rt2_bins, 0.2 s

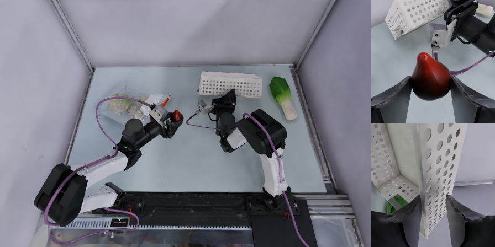R 450 -167 152, 99 -7 11, -11 3 99, 32. L 298 73 192, 68 -73 -5, -73 -68 0, 49. Camera -171 9 958, 50 3 -86, 1 -100 -3

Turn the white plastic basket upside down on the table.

0 115 128 119 129 136 128 98 128 128 128 127 128 128 138
